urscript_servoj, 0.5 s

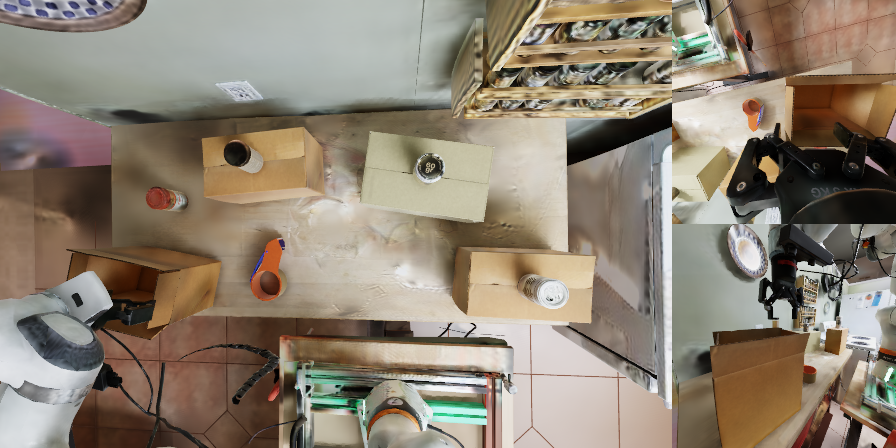R joints 36 6 24 -104 -3 111 71, 307 508 313, 0 0 -100, 19 98 0, 88. Camera 449 -2 1062, 1 14 -99, 0 -99 -14
servoj([0.6349, 0.1122, 0.4136, -1.8231, -0.0499, 1.9331, 1.2428])
rq_move(0)

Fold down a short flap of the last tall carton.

servoj([0.6617, 0.2194, 0.4119, -1.8551, -0.0983, 2.0555, 1.2870])
